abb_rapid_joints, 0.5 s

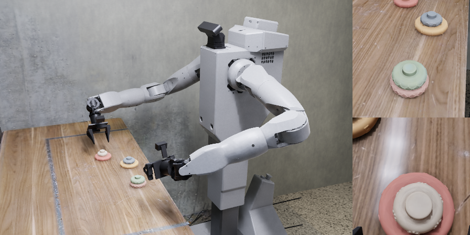R joints -42 -43 42 77 -9 -13 80, 650 -202 84, -2 68 -73, 100 4 1, 74. L joints 50 79 -71 -95 63 -10 57, 537 316 157, 19 -92 -34, -98 -21 0, 89. Torso joints -275. Base. Camera 1016 1689 903, -36 -87 -34, -92 39 0
T_ROB_R: MoveAbsJ [-42.1,-43.0,41.7,76.9,-8.7,-12.7,80.0], vmax, fine, tool0;
T_ROB_R: g_MoveTo 73.6;
T_ROB_L: MoveAbsJ [50.5,78.7,-71.4,-94.6,62.8,-9.7,57.1], vmax, fine, tool0;
T_ROB_L: g_MoveTo 89.1;
Set_torso [-275.0];
Set_base [0.0,0.0,0.0];

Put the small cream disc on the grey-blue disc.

T_ROB_R: MoveAbsJ [-43.4,-42.9,44.9,75.2,-9.4,-11.6,79.1], vmax, fine, tool0;
T_ROB_R: g_MoveTo 72.8;
T_ROB_L: MoveAbsJ [50.4,78.8,-71.5,-94.6,62.8,-9.7,57.2], vmax, fine, tool0;
T_ROB_L: g_MoveTo 89.8;
